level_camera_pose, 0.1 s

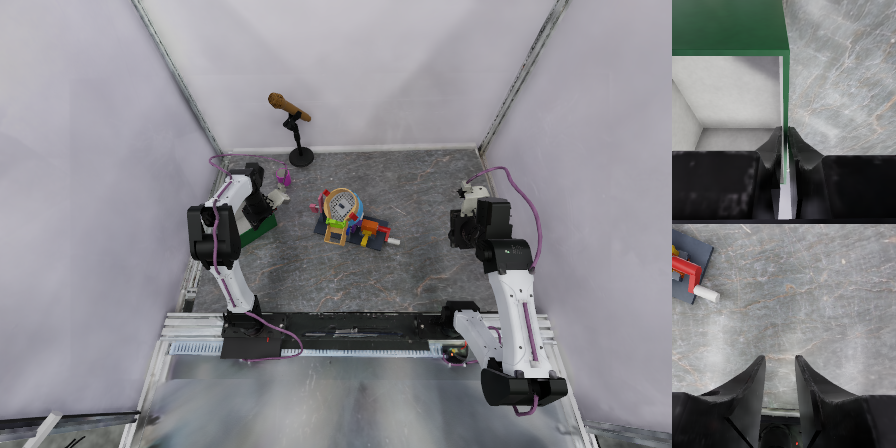R 301 733 382, -4 70 71, 100 -1 6, 27. L -327 893 510, -1 100 1, 61 1 -79, 4. Camera 971, -4 87 50, 100 5 0
R575683345496570571600499506027 L418723377499600501561501421004

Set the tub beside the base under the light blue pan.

L419719378499600503560503420000
